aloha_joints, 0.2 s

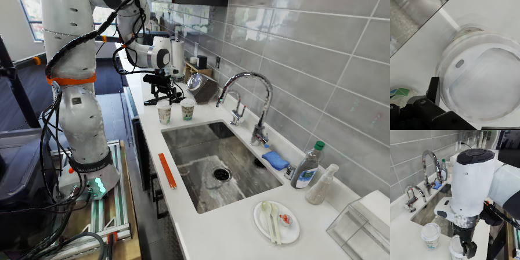R joints 11 9 35 -135 -9 142 6, 347 375 128, 0 0 -100, -74 68 0, 84. Camera 126 -602 628, 33 76 -56, 93 -36 6
[0.200, 0.156, 0.616, -2.352, -0.163, 2.482, 0.098, 0.95]

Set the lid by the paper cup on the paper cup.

[0.200, 0.156, 0.616, -2.352, -0.163, 2.482, 0.098, 1.00]
